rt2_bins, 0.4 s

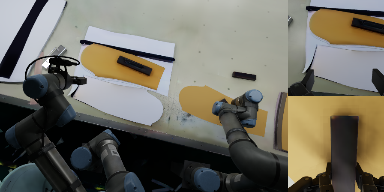R 450 -506 20, 0 1 -100, -64 77 1, 37. L 371 392 411, 47 0 -88, 3 -100 1, 88. Camera 84 10 1261, 28 5 -96, 16 -99 0

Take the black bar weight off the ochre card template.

0 135 129 153 128 129 135 254 128 128 128 128 128 128 0
